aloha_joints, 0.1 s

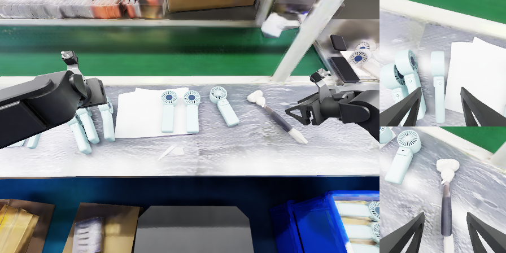R joints -12 53 24 -96 -52 16 45, 542 -313 111, 54 37 -76, 56 -83 0, 59. L joints 45 -54 -68 113 76 70 -42, 549 319 140, 51 14 -85, 27 -96 1, 55. Torso joints 62. Base. Camera 217 26 549, 50 0 -87, 0 -100 0
[0.785, -0.946, -1.191, 1.977, 1.322, 1.229, -0.735, 0.55, -0.207, 0.934, 0.411, -1.674, -0.914, 0.272, 0.789, 0.59, 0.062, 0.000, 0.000, 0.000]

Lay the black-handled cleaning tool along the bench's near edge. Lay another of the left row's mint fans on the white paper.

[0.784, -0.932, -1.190, 1.896, 1.322, 1.152, -0.703, 0.56, -0.228, 0.910, 0.430, -1.613, -0.866, 0.288, 0.757, 0.60, 0.062, 0.000, 0.000, 0.000]
